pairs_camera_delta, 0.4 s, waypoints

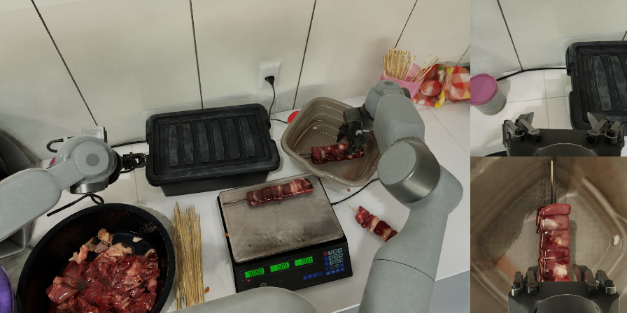R 372 -30 1133, -8 41 91, -20 -90 39, 57. L -294 15 870, -9 -1 100, 99 -12 9, 88. Camera 972, 0 -58 -81

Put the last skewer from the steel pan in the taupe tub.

R: position x=-12 y=-40 z=-74 rotation rx=-1.7 ry=+3.1 rz=-1.9 grip=+1 | L: position x=+0 y=+0 z=+0 grip=+1
